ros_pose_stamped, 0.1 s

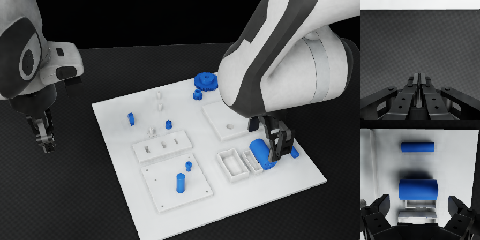R 429 -197 66, 1 -2 -100, -95 -31 0, 76. L 409 208 109, 0 0 -100, -95 -31 0, 1. Camera -119 -2 700, 70 -4 -72, -5 -100 0
right_pose: {position: {x: 0.4286, y: -0.1971, z: 0.0657}, orientation: {x: 0.808, y: -0.589, z: 0.008, w: 0.006}}
right_gripper: {position: 0.0762}
left_pose: {position: {x: 0.4088, y: 0.2075, z: 0.1093}, orientation: {x: 0.810, y: -0.586, z: 0.000, w: 0.001}}
left_gripper: {position: 0.0013}

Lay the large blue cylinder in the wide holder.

right_pose: {position: {x: 0.4306, y: -0.2036, z: 0.0617}, orientation: {x: 0.809, y: -0.588, z: -0.001, w: -0.002}}
right_gripper: {position: 0.0763}
left_pose: {position: {x: 0.4090, y: 0.2075, z: 0.1093}, orientation: {x: 0.810, y: -0.586, z: 0.000, w: 0.000}}
left_gripper: {position: 0.0000}
